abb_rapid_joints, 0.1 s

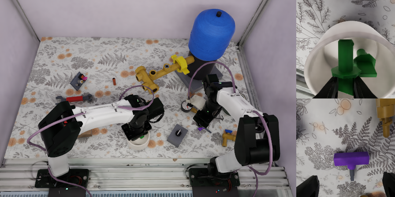R joints 7 85 53 -58 0 -42, 234 -282 69, -1 -1 -100, 74 -67 0, 66. L joints -61 106 77 -62 0 -90, 161 12 76, 0 0 -100, 48 -88 0, 18. Camera -161 4 956, 49 -4 -87, -1 -100 4
T_ROB_R: MoveAbsJ [6.5,85.3,53.2,-58.2,0.2,-42.0], vmax, fine, tool0;
T_ROB_R: g_MoveTo 66.4;
T_ROB_L: MoveAbsJ [-61.2,105.6,77.4,-61.7,-0.1,-89.9], vmax, fine, tool0;
T_ROB_L: g_MoveTo 18.2;

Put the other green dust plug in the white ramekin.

T_ROB_R: g_MoveTo 67.6;
T_ROB_L: MoveAbsJ [-60.8,106.6,75.2,-58.6,-0.1,-89.5], vmax, fine, tool0;
T_ROB_L: g_MoveTo 0.0;
